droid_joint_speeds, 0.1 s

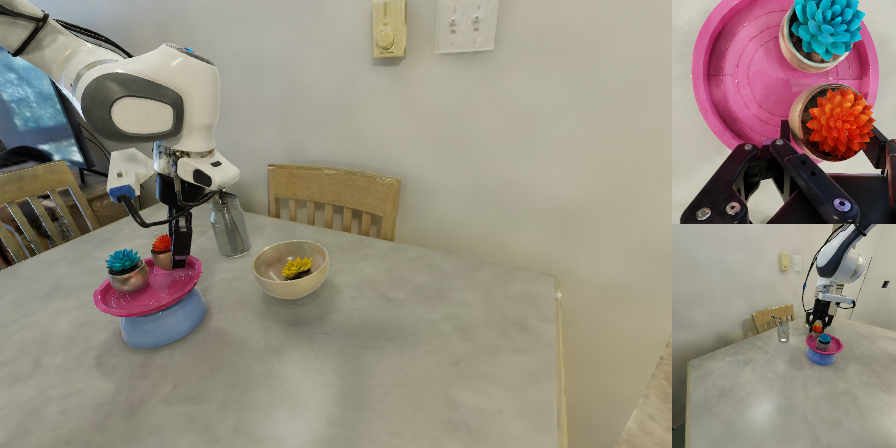R joints 8 29 -8 -107 27 124 16, 595 70 119, -15 31 -94, 59 79 17, 60. Camera 288 -466 428, 76 46 -45, 49 -87 -7

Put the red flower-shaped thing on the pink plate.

[-0.03, 0.00, 0.02, -0.01, 0.00, 0.00, -0.02, 0.77]
